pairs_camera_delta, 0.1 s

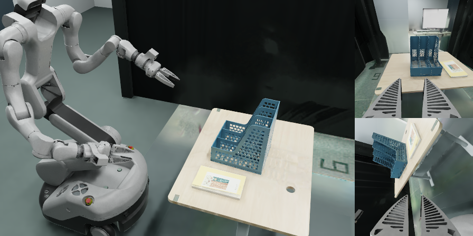R -224 177 1597, 81 12 57, -30 93 22, 31. L -17 -194 1819, 83 56 -8, -42 52 -75, 56. Base. Camera 1136, 0 -83 -56

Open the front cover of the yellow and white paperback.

R: position x=+0 y=+0 z=+0 rotation rx=+0.0 ry=+0.0 rz=-0.1 grip=-1 | L: position x=+0 y=+0 z=+0 grip=-1 | base forward=+1 left=+0 turn_left=+0.0
